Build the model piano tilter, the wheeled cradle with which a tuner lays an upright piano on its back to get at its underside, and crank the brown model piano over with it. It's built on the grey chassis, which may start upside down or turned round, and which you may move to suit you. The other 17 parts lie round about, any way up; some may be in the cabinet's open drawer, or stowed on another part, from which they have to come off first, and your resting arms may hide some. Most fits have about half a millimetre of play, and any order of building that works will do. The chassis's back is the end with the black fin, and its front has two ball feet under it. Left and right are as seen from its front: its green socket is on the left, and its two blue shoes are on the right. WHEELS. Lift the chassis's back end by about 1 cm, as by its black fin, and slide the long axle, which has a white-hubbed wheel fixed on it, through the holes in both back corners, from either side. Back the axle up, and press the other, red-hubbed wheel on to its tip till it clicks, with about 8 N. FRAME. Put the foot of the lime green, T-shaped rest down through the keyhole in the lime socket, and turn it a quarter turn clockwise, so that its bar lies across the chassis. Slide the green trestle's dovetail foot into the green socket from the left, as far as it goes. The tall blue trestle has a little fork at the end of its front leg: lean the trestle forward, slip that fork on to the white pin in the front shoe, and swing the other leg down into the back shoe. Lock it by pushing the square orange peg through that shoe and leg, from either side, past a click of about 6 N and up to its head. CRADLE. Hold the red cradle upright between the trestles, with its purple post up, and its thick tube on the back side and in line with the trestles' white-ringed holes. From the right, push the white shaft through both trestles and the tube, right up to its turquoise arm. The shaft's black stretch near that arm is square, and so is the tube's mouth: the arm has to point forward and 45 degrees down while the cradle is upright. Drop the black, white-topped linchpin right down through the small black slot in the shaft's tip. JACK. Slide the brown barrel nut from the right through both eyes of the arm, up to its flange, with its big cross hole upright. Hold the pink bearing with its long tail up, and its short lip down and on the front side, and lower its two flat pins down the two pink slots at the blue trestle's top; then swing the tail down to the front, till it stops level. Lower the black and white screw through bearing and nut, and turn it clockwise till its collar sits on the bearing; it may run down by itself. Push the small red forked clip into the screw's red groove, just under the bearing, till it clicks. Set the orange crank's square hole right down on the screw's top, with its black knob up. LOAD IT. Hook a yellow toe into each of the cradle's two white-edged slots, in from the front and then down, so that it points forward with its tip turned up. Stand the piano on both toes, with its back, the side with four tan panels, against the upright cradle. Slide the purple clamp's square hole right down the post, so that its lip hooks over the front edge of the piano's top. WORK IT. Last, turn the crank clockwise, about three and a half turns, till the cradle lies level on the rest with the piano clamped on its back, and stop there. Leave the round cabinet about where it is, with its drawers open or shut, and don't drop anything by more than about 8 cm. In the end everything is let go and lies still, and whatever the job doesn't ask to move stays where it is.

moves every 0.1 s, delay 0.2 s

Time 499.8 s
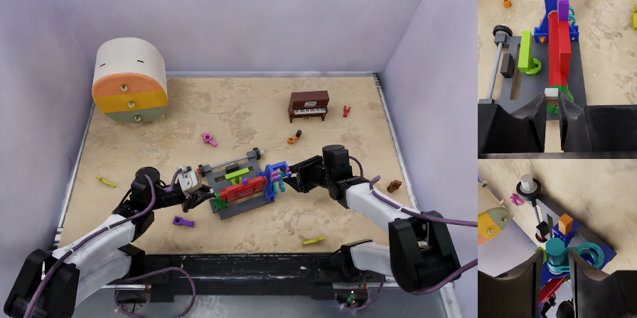C561 R533719364450568553524570433030 L483710343592524531533497406013

L504485505
L504486505503500498490
L504486505503500498490
L504486505503500498490
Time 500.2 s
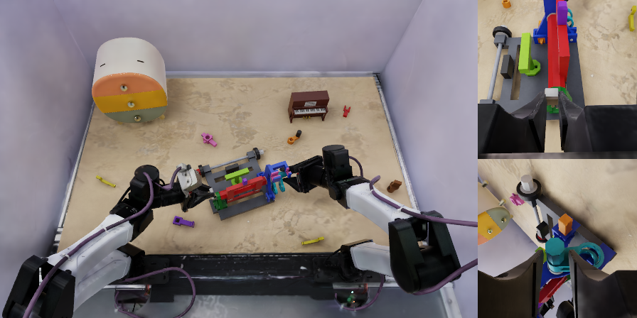C561 R533719364450568553524570433030 L483709342592524531533496406013

L504486505503500498490
L503488505503499498490
L501492507504498499490
L498494511504496500490
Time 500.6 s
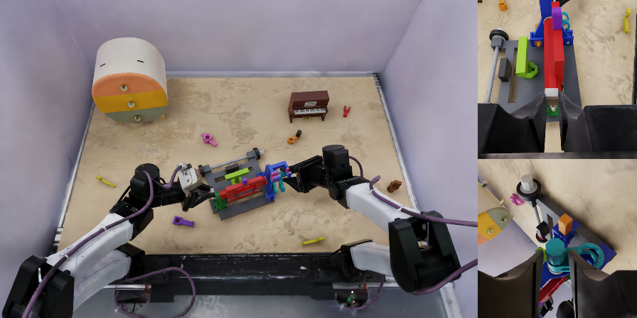C561 R533719364450568553524570433030 L484707341593524528530495405013

L497495511505495500490
L497495511505495500490
L497497509504496501490
L498498507503497501490
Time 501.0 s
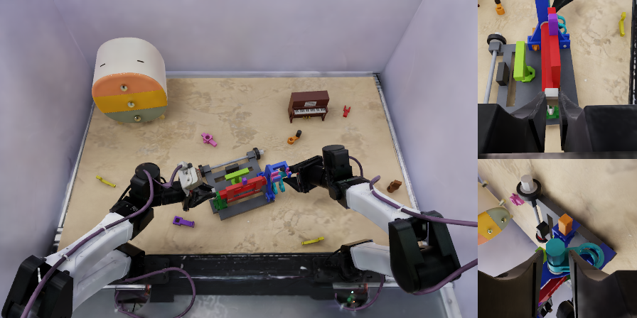C561 R533719364450568553524570433030 L485706342593523528530495405013

L498499504
L499499502
hold
hold
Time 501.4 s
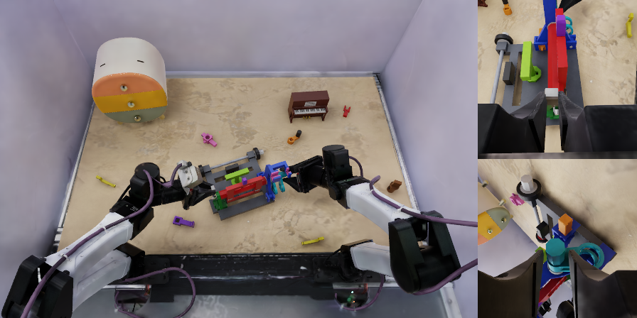C561 R533719364450568553524570433030 L485706343592523531532496405013

hold
hold
L501500497502500500490
L502500494
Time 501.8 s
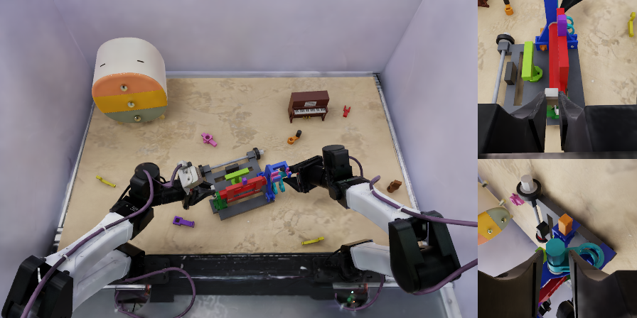C561 R533719364450568553524570433030 L484706343592523531532497405013

L503502492503499500490
L503505492
L501510494
L498514496497499502490
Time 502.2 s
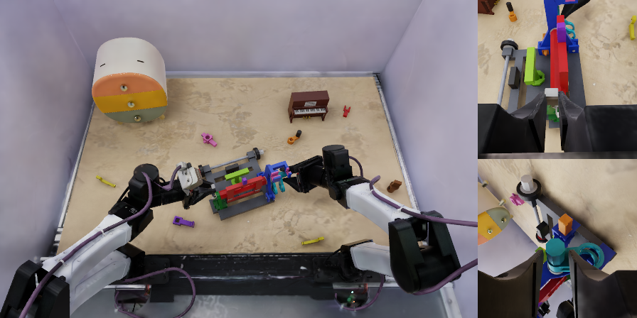C561 R533719364450568553524570433030 L485703343592520532533502405013

L498515496496499502490
L498515495496499502490
L498515495496500502490
L499514495496500501490
